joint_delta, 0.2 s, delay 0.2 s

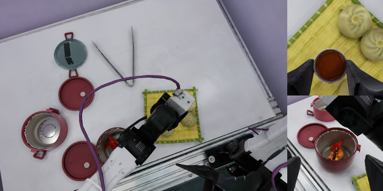R joints 121 47 30 18 72 -2, 30 -37 277, 66 75 0, 75 -66 1, 81. L joints -63 104 64 6 -1 0, 223 -131 104, 37 -73 -58, -89 -46 0, 42. Camera 156 -4 755, 22 -8 -97, -34 -94 0

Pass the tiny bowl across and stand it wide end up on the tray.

R500500500501500501500 L508553468576509506487
